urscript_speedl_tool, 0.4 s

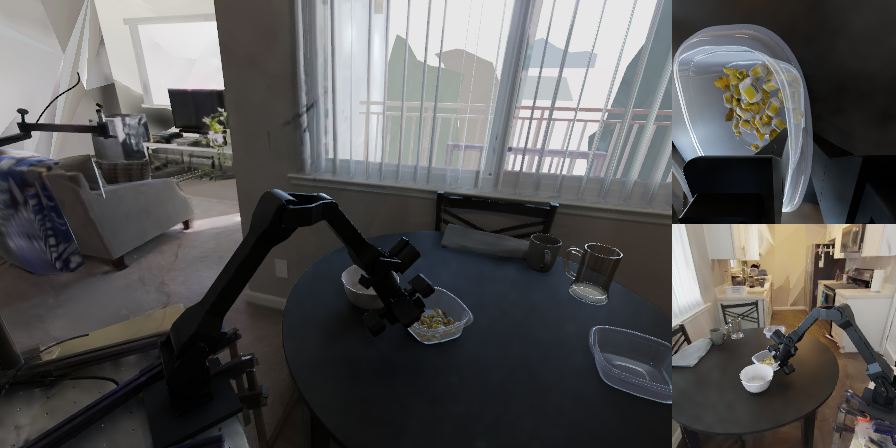R 185 580 704, 47 86 18, -80 51 -31, 11. Camera 617, 0 41 91, 100 0 0

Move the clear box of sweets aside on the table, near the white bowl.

speedl(in_tool([0.000, -0.003, -0.012, 0.00, -0.01, -0.02]), a=5)
rq_move(228)
